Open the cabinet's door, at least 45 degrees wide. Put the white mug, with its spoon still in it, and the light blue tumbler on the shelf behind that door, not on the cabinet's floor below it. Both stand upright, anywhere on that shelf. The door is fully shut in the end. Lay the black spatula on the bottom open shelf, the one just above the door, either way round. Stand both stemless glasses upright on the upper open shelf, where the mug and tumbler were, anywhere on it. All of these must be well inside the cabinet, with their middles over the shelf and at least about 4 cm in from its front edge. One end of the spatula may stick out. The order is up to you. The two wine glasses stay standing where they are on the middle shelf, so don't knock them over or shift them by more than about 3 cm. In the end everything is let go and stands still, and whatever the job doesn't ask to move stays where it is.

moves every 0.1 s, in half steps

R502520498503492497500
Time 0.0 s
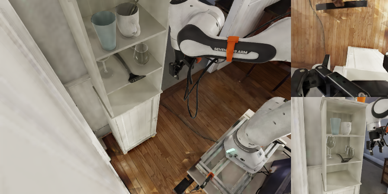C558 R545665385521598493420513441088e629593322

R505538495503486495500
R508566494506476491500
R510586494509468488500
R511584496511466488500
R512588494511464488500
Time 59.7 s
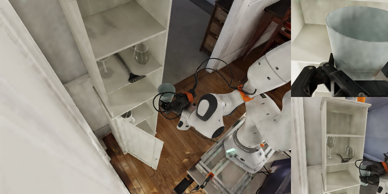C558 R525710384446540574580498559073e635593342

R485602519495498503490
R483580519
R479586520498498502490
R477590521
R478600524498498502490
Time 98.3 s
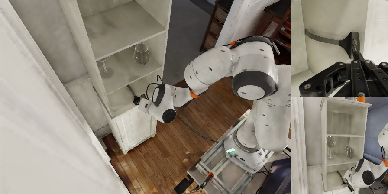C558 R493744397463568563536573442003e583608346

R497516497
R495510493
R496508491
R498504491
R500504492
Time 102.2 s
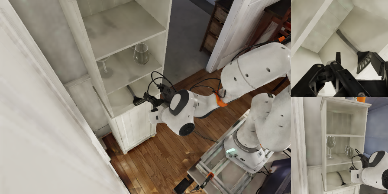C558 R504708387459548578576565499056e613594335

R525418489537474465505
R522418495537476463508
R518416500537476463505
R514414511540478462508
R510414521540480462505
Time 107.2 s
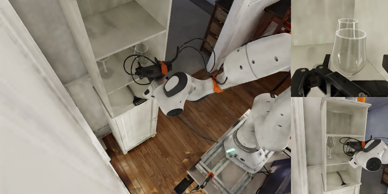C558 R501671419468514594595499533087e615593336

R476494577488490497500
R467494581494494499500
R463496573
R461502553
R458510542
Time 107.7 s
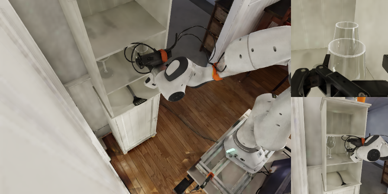C558 R500669431465518592593500536087e615594339

R458514540
R462512530
R466512533
R466510531
R469510528
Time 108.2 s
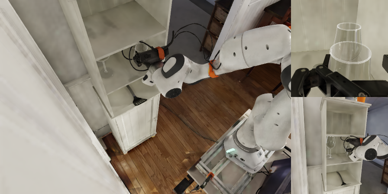C558 R497670435465518592593499536087e612594340

R472510522
R476510517
R477510511
R477510509
R480510508
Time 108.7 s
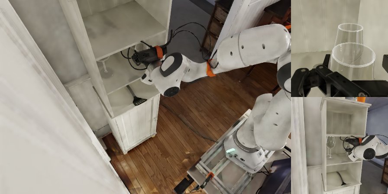C558 R495670437465518592593499536087e610595341

R484508507
R491504504500500502460
R496500499500500502460
R500498498500500502460
R505496497500500502460
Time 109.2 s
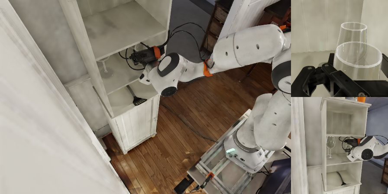C558 R493671438465518592593499536075e607596342

R505496497500500502460
R505496497500500502460
R505496497
R505496497
R505496497
R505496497
R505490495
R506482493
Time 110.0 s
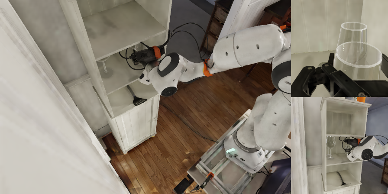C558 R493671438465518592593500536075e607596342

R508476494
R508470492
R508476494
R510482494
R509490496
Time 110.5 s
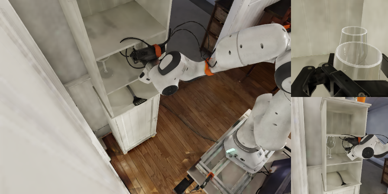C558 R493668437464517592593502536075e609595341

R509494496
R509494496
R509494496
R507494495
R507496497
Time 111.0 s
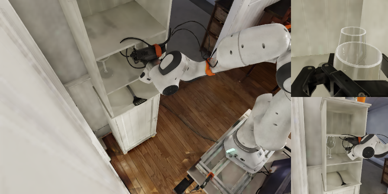C558 R494667437464517592593500536075e610595341

R505498497
hold
hold
hold
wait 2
R506498481500498500490
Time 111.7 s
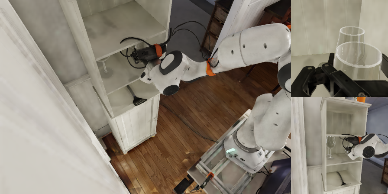C558 R494667436465518592593500536075e611595341

R517498463
R533496438500494500490
R545494422502494500490
R554490418502494500490
R559486413504494501490
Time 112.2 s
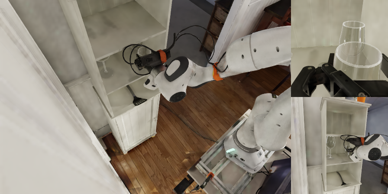C558 R498668425461519590592499540075e618593337

R561486413503494503490
R563486412503494503490
R563486412
R563484412502496502490
R561482413503494503490
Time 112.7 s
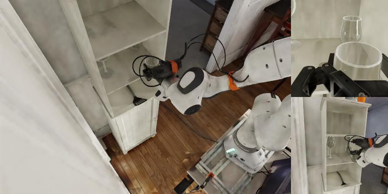C558 R507668409457519588590500544075e633593331

R561458412504494501490
R564432408504494501490
R551392430503496503490
R539360454505498503490
R526342477503498505490
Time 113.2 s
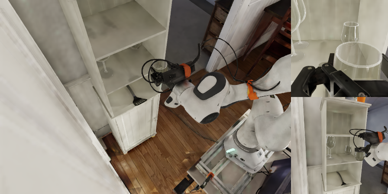C558 R515655395454519587589499546075e651596326

R515338489
R504338493e558524479
R495340493e539518484
R491342496
R488342497
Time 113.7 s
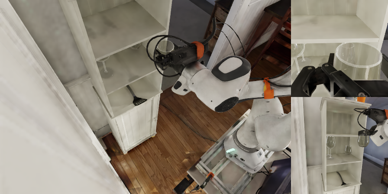C558 R518626393454518587588500547075e664601323

R484342498
R482342498
R470354514
R462364530
R448412558
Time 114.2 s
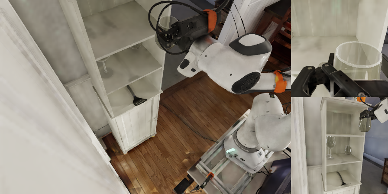C558 R518600393453517586588501548075e665601323

R432456583
R428490582
R419508586
R418508590
R428504582
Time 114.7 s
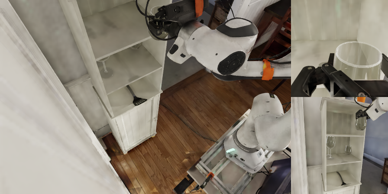C558 R510599404454520586588499548075e656597326

R426504588
R426504592
R432502583503500505490
R428506588
R428508588503500505490
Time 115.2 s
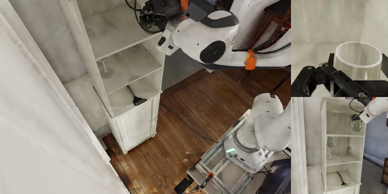C558 R503602416454520586588499547075e645594330

R429506584505500505490
R435508579505500505490
R439508568
R447508560
R453504551
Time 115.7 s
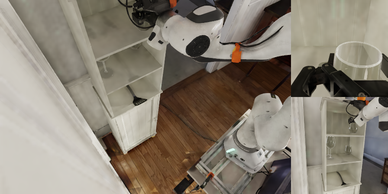C558 R496605426454519587588499547075e636593333

R461506542
R467508536
R470510530
R473512527
R476514525
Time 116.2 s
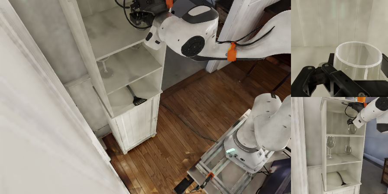C558 R494608428454519587588499547075e633592334

R478514524
R479510522
R481508520
R483504519
R483502519
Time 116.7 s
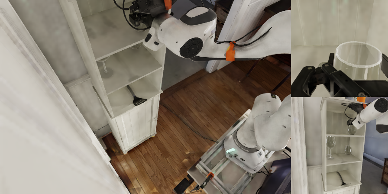C558 R493609429454519587588499547075e632592334

R483502519
R483502519
R483502519
R486500515
R490498508
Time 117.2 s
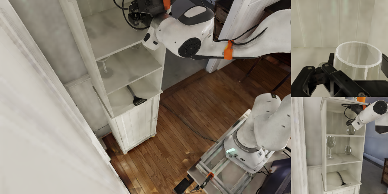C558 R492609431453517587588500547075e630592335

R493498503
hold
hold
R503498497
R503498497
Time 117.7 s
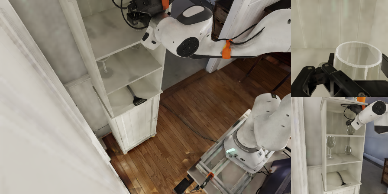C558 R491609432453517587588500547075e629592335

R503498497500500500514
R503498497500500500514
R503498497500500500514
R503502497498500500508
R503506497
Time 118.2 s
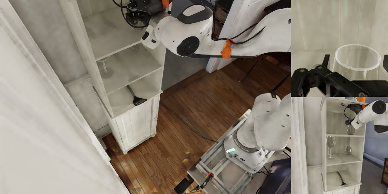C558 R491608432453517587588500547088e629592335

R505508497
R505508497
R505508497
R505508497
R505508497
R505508497
R516504477
R524502456
R538498433
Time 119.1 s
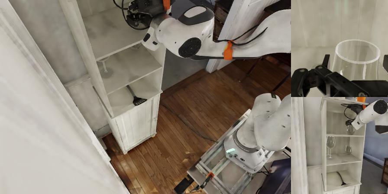C558 R492610429452518586588501548088e632592334

R550498417
R559496413
R566498410
R569500413502506498500
R573500416502506498500
